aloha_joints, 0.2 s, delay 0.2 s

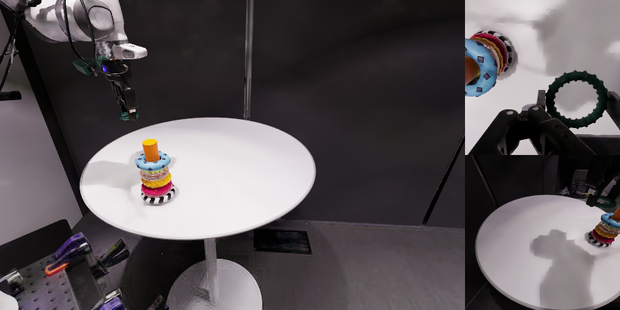R joints 2 -2 29 -127 0 127 37, 453 277 227, 1 -1 -100, 9 100 -1, 65. Camera 185 -482 482, 61 63 -48, 72 -69 0
[0.043, -0.027, 0.511, -2.209, 0.001, 2.215, 0.646, 0.74]

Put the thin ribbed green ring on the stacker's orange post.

[-0.031, -0.228, 0.352, -2.423, 0.107, 2.225, 0.309, 0.29]
